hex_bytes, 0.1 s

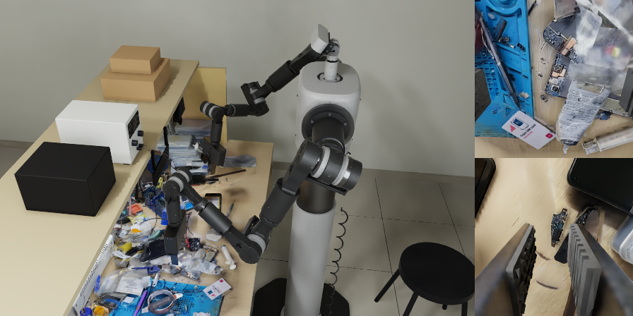R -120 1239 1709, -14 99 -10, -51 2 86, 20. L -209 1196 1155, 1 100 -2, 14 2 99, 80. Camera 1314, 0 56 83, 100 0 0

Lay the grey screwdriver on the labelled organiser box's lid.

8516B082D83380C6DFA5A800800800800800800000
